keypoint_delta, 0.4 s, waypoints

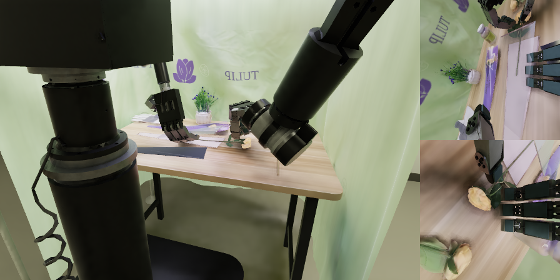R 120 368 939, 6 100 -2, -29 0 -96, 23, tips -111 -69 128, -97 -96 124, -72 -114 125, -51 -134 119. L -152 304 995, 28 27 92, 73 56 -39, 114, tips -111 41 144, -161 174 130, -134 194 129, -109 215 122. Camera 408, 0 38 92, 100 0 0

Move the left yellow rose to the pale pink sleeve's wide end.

R513460495500501495503501504t500499499i500500500m500500500r500500500 L500500500t500500500i500500500m500500500r500500500
